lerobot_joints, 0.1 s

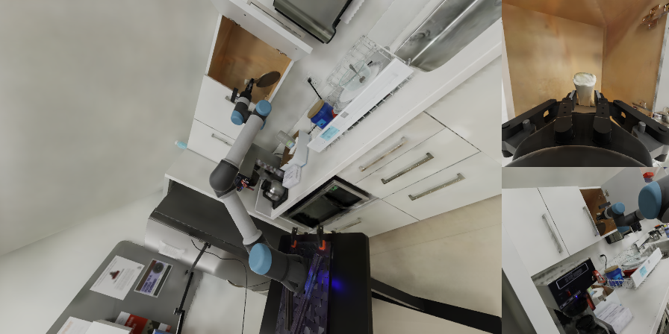R joints -200 -55 59 -189 -78 1, 878 -120 639, 99 -14 9, -14 -99 1, 32. Camera -50 -759 571, 51 85 -16, 31 -36 -88
{"j1.pos": -199.8, "j2.pos": -54.9, "j3.pos": 58.8, "j4.pos": -189.4, "j5.pos": -78.5, "j6.pos": 0.9, "grip.pos": 37}

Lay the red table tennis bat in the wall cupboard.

{"j1.pos": -200.1, "j2.pos": -56.5, "j3.pos": 62.6, "j4.pos": -191.6, "j5.pos": -78.1, "j6.pos": 1.0, "grip.pos": 0}
